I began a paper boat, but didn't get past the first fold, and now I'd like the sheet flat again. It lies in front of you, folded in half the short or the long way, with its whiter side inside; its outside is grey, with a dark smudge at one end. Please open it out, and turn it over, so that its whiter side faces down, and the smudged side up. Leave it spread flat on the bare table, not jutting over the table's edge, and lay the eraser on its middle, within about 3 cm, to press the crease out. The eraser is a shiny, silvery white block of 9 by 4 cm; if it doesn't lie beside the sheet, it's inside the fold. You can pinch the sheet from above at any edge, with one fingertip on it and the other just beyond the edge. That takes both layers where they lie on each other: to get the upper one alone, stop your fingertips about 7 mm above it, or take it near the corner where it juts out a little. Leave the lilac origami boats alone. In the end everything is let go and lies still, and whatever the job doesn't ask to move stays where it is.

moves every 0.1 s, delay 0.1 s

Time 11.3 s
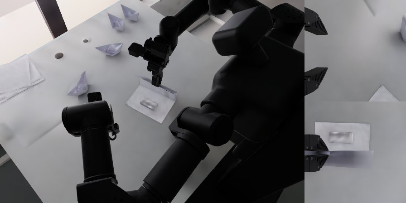C558 R505728415502600504547496588009e567648466 L447728349481597517596515524076e482651268

R501496504
R500498501
hold
hold
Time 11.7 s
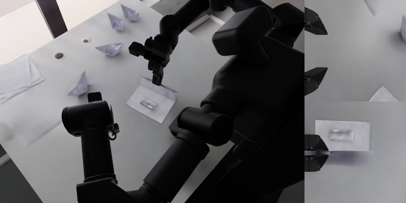C558 R506727416502600505547495588009e567645466 L447728349481597517596515524076e482651268

R507499510498501500493 L510504511500495499500
R513498521497501501493 L519508522500491499500
R515498527496501502493 L520511522500490498500
R514501526496500503493 L521512522499490497500
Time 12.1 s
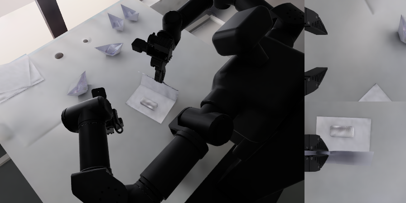C558 R509727421501600501547498588009e573645470 L452729356480596517593514533076e478646272

R513504527497500503493 L522513523499490497500
R514505525497500502493 L521513522499491498500
R514510524496501502493 L524513521499492497500
R514514524496501502493 L525512523500491497500
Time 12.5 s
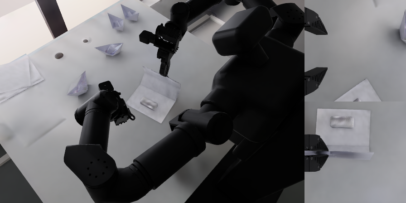C558 R514728431497600496547505588009e584645476 L460733367481597514588511547076e472638281

R514516523496500502493 L524512523500491497500
R512518521497500502493 L525512523499491497500
R512521521497501501493 L524511524500491498500
R512521519497501501493 L524511524500492498500
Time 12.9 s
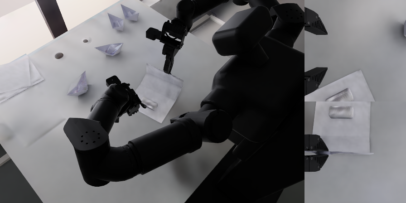C558 R519735440494599490546512588009e594647480 L469737377482598512580507559076e467633293

R508513513 L525511524500492497500
R504505504e504507500 L525510526500491497500
L524510524500491497500
L524510525500491498500
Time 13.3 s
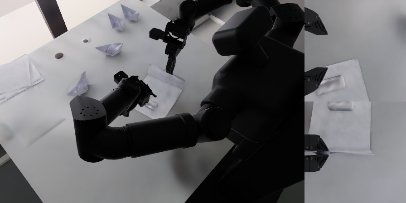C558 R522739443493599488547514587009e598649480 L478741388484598510571504570076e463634308

L524510525500491498500
L524509523501492497500
L515506514500495498500
L511505512500496499500
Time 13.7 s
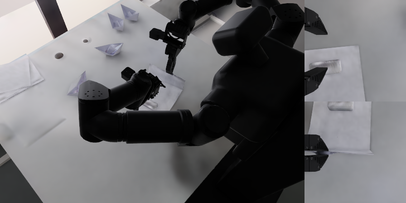C558 R522739443493599488547514587009e598650480 L487744397486599508562502579076e462637321

L510505513500496499500
L511505512500496499500
L508504510500496499500
L507503508
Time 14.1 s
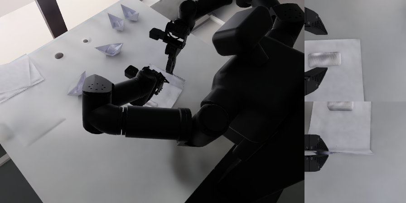C558 R522739444493599488547514587009e598650480 L491746402487599507557501582076e462640328

L505502506501498500500
L504501505501498500500
L505502504500498499500
L505502505e500510503
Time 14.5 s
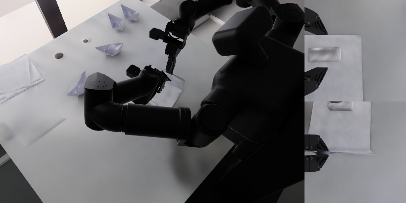C558 R522739444493599488547514587009e598650480 L493747404487599508554500584076e462642331

L504502505500498500500e500511502
L504501504
L502500502
hold
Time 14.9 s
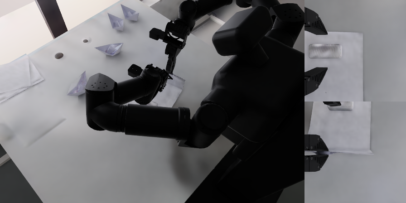C558 R522739444493599488547514587009e598650480 L494748406488599507552500585076e463645333

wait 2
L500508500
L500514500
L501516498
L501513499
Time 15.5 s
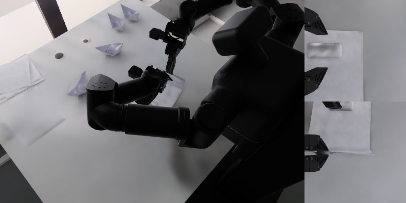C558 R522739444493599488547514587009e598650480 L495751406487599508552500585076e463646334

L501510499
L501508499
L500508499
L500508499
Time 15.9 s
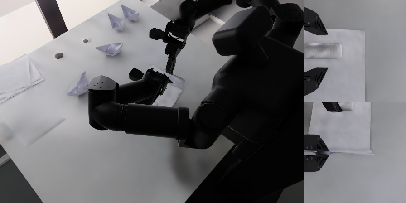C558 R522739444493599488547514587009e598650480 L495755406488599507552500585076e463648335

L500508500
L501506500
L500503500
hold
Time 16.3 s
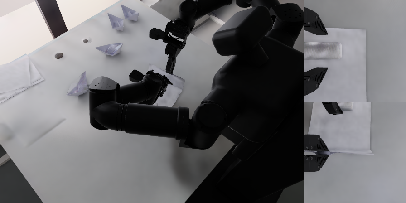C558 R522739444493599488547514587009e598650480 L495757406488599507552500585076e463650336

hold
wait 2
L500500500500500500460
L500500500500500500460
L500500500500500500460
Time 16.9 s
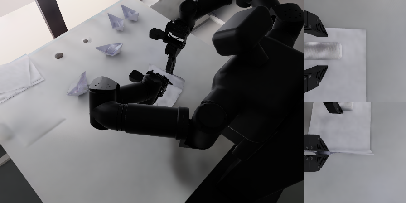C558 R522739444493599488547514587009e598650480 L495757406488599507552500585059e463650336

L500500500500500500460
L500500500500500500461
L500500500500500500462
L500500500500500500462
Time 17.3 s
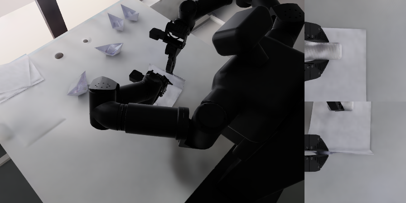C558 R522739444493599488547514587009e598650480 L495757406488599507552500585039e463649335

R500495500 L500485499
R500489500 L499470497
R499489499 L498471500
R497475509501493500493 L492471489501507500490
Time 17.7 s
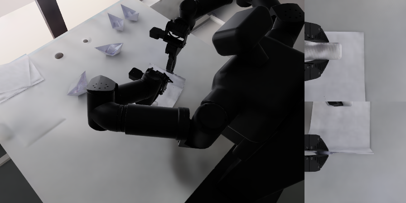C558 R522738444493599489547513587009e598649480 L495751405488599507552501585039e463646332

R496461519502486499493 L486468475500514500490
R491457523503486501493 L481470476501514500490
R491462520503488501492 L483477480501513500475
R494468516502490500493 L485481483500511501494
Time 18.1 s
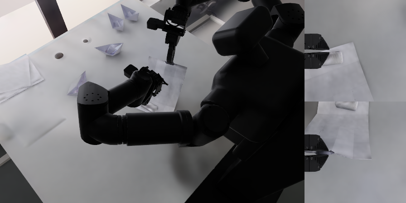C558 R522725451496599491531510595009e596642480 L490740396490599509567500575003e462638319

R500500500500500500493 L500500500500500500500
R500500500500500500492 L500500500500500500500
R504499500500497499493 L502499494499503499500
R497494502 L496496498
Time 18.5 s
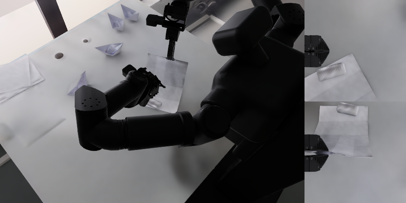C558 R522721453497600492526509596009e594640480 L489738393491599509571500570000e462636314

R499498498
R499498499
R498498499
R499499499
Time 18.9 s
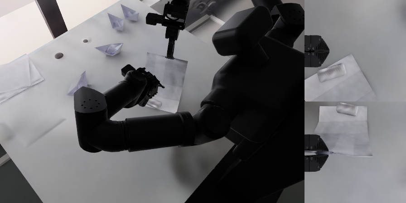C558 R521720454497600492525508596009e594639480 L488738393491599509571500570000e462635314

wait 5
L508504509499494499540
L516508519498489498540
L521513521498488497540
L519516520498487497540
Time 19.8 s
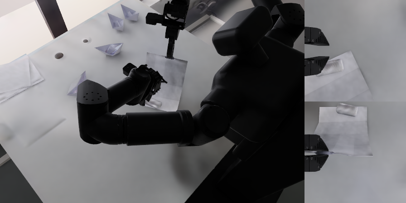C558 R521720454497600492525509596009e594639480 L492739398491599507563500578032e462637320

L517520516497487497532
L514521513498489497521e502529522
L510517508498492498509e502528511
L508516504499496499500
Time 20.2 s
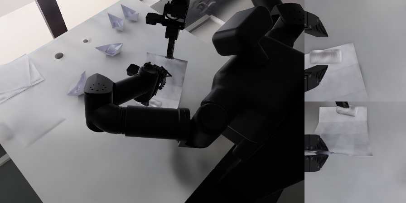C558 R521720454497600492525509596009e594639480 L497746405494600503549500587068e462644331

L506514504
L504513502
L503512501e501515501
L503510501e501516499
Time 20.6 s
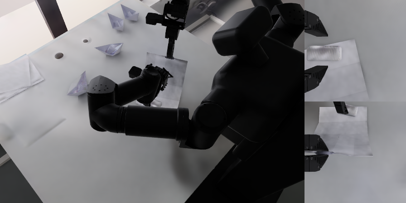C558 R521720454497600492525509596009e594639480 L498752406494600503547500588069e463650334

L504509500499499498500
L503507501
L503507502
L504507501
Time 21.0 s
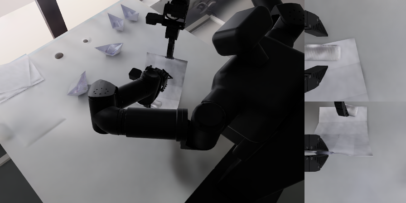C558 R521720454497600492525509596009e594639480 L499755407495600502547500588069e463654334

L502504500
L501502500e501506499
Le501506498
L502501499
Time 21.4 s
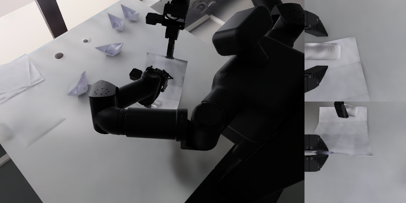C558 R521720454497600492525509596009e594639480 L499756407495600502547500588069e464655335

hold
hold
hold
L501501499500500500460
L501502500500500500460
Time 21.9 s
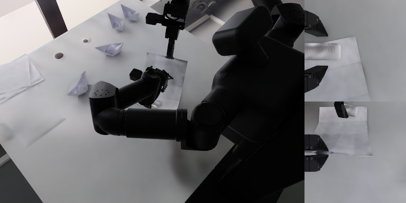C558 R521720454497600492525509596009e594639480 L500756407495600502547500588065e464656334

L500502500500499500460
L500501500500499500460
L500501500500500500462
L500501500500500500462
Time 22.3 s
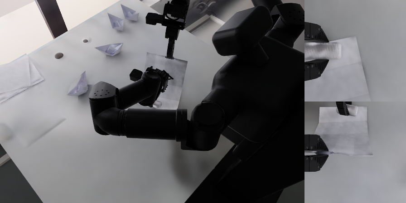C558 R521720454497600492525509596009e594639480 L500757407495600502546500589038e464656334

L500500500500500500462
L499485499
L498470497
L491458489501506501490
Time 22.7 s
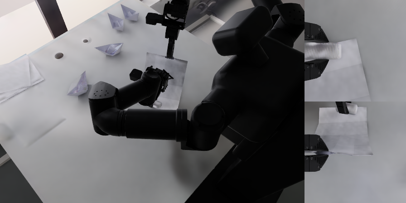C558 R521720454497600492525509596009e594639480 L500754406495600501546501589038e463655332

L486456480501513501490
L490473487501508500490
L496490497
L501498499
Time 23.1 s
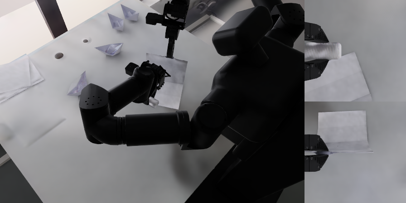C558 R521720454497600492525509596009e594639480 L496741401495600503555501584038e461647323

hold
hold
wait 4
R498486506501496500493 L492500495500505500490
R497473513501491499493 L485500489500510500490
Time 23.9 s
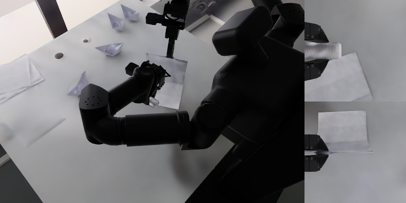C558 R521719454497600492524509597009e594638480 L496740400496600503557500582038e461646322

R495467517502490500493 L479500487500510501490
R494467518502491501493 L479500487500511501490
R494467519502490501493 L479500487500511501490
R493468519502491500493e486475491 L479500487500510501490
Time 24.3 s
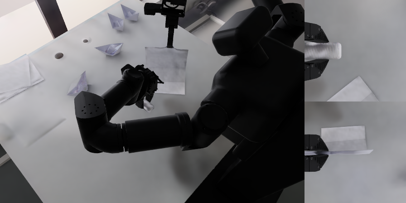C558 R520707460499600493510507599009e589632478 L490740395496600504570500572038e461644315

R493469520503491500493e485471489 L480500487500510501490
R494469526504492500493 L479500486500511500490
R494470525503492500493 L479500486500511500490
R496466531504491500492e499445477 L478500487500510501490
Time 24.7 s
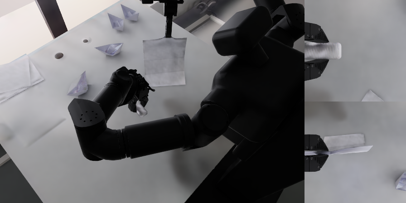C558 R518697465499600493499507600009e585620473 L482740389497600504581500559038e462642309

R496460535505489500493e501451478 L480500487500510501490
R495457538505489500493e502461481 L480500487500510501490
R494455537505489500493e503465482 L480500487500511501490
R495457534505490500493e504468482 L482500488500510500490
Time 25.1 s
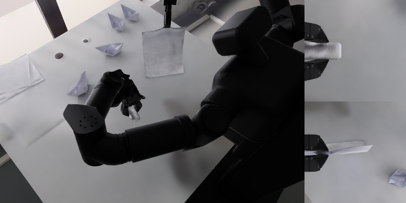C558 R516688474499600495489505599009e585607468 L475741383497600505590500544038e463641305

R497463529504491499493e503471483 L484499491500507500490
R499473523504494499493 L486499493500506501490
R501487515504498499492 L491499496500504501490
R501496507 L492499496500504501490
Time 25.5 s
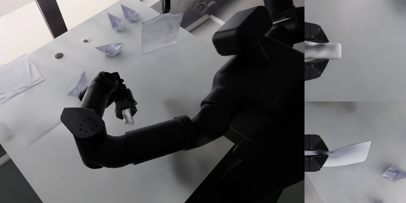C558 R514676483500600498478501598009e585598462 L470741379498600505594500534038e463640303

R500499504 L490499495500505500490
R500500503e500490492 L490499495500504500490
R500500503e500489490 L491499496500503501490
R502498505 L493500497500503501490
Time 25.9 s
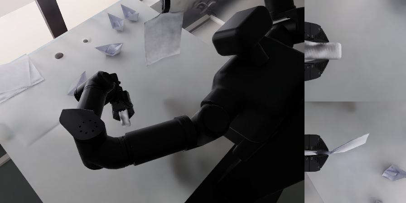C558 R514676483500600499478501597009e585596461 L467741377499600505596500528039e463640302

R501499503 L493500497501503500490
L493499497501503500490
L493499497500503501490
Re500492492 L495500498
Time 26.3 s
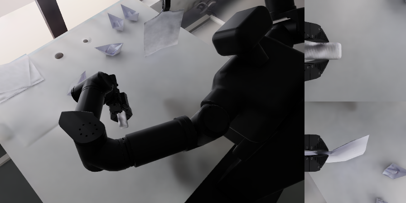C558 R514675484500600500478500598009e585595460 L465741375499600505597500523039e464640301

Re500492493 L497500499
R501498503 L498500500
hold
hold
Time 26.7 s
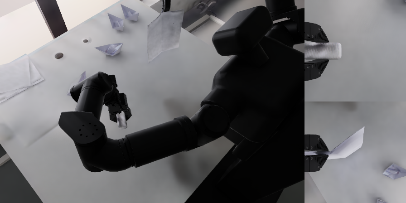C558 R514675484500600500478500598009e585593458 L464741375498600505598500522039e464640301

hold
hold
hold
hold
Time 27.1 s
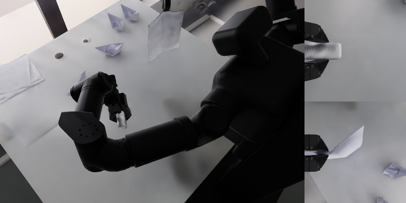C558 R514675484500600500478500598009e585593458 L464741375498600505598501522039e464640301

hold
hold
hold
hold
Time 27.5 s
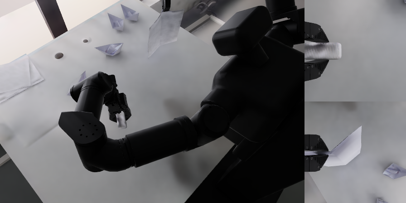C558 R514675484500600500478500598009e585593458 L464741375498600505598501522039e464640301

hold
hold
hold
hold
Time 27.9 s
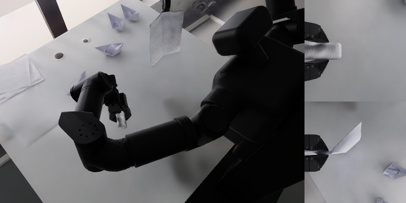C558 R514675484500600500478500598009e585593458 L464741375498600505598501522039e464640301

hold
hold
hold
hold
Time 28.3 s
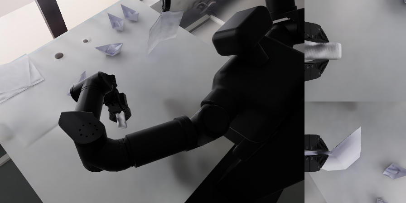C558 R514675484500600500478500598009e585593458 L464741375498600505598501522039e464640301

hold
hold
hold
hold
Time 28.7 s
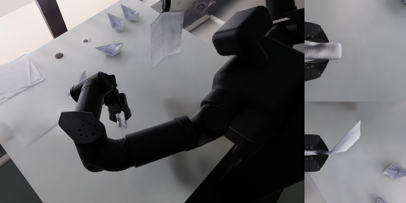C558 R514675484500600500478500598009e585593458 L464741375498600505598501522039e464640301

hold
hold
hold
hold
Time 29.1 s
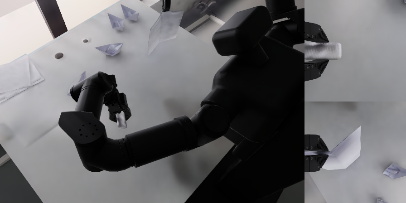C558 R514675484500600500478500598009e585593458 L464741375498600505598501522039e464640301

hold
hold
hold
hold
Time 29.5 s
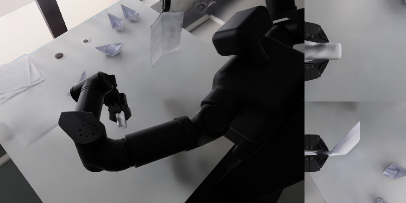C558 R514675484500600500478500598009e585593458 L464741375498600505598501522039e464640301

hold
hold
hold
hold
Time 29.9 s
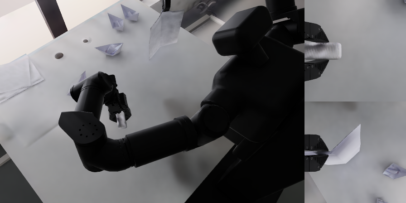C558 R514675484500600500478500598009e585593458 L464741375498600505598501522039e464640301

hold
hold
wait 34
R502507489
R504513477
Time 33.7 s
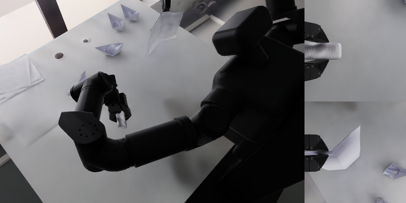C558 R514676484500600501478499598009e585593458 L464741375498600505598501522039e464640301

R506514467
R506514465
R507514465e504493495
R505509478e503490492
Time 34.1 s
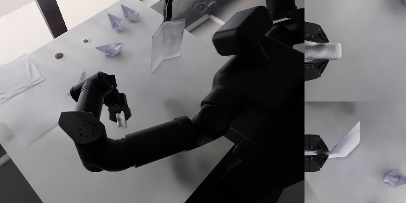C558 R516681471500600500478500598009e586593459 L464741375498600505598501522039e464640301

R506505482
R506506473
R507508465
R505505479
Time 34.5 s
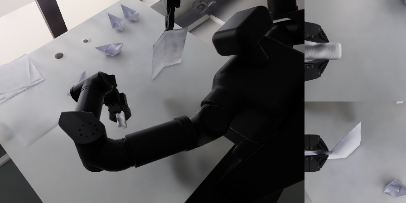C558 R518684460500600500479500598009e587590456 L464741375498600505598501522039e464640301

R505504479
R506505471
R508506465
R506504480
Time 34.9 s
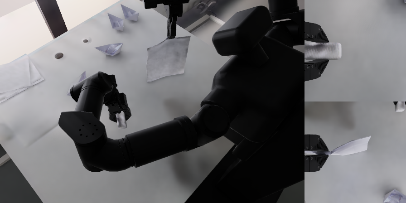C558 R520686449500600500479500598009e587587453 L464741375498600505598501522039e464640301

R506504480
R506506472
R508507465
R506504480e500499498
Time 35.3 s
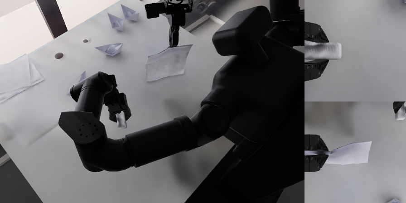C558 R522688438500600500479500598009e587583448 L464741375498600505598501522039e464640301

R506506480e499502502
R506510470
R508513463
R505508479
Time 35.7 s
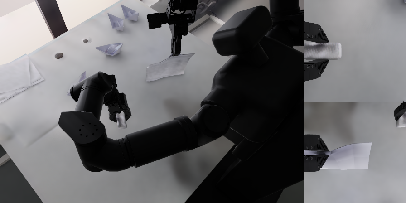C558 R524692427500600500479500598009e586583446 L464741375498600505598501522039e464640301

R505509480e495504502
R505514474e492506503
R508519465
R506513478
